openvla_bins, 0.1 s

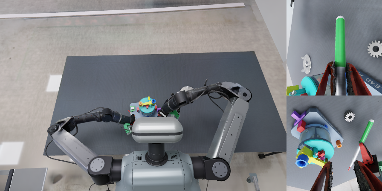R 102 105 947, -36 37 86, -51 69 -51, 24. L -29 189 1043, 81 32 49, -58 57 58, 13. Camera 1189, -2 -40 -92

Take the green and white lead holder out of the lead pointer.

128 128 128 128 128 128 69 129 134 132 154 131 144 0
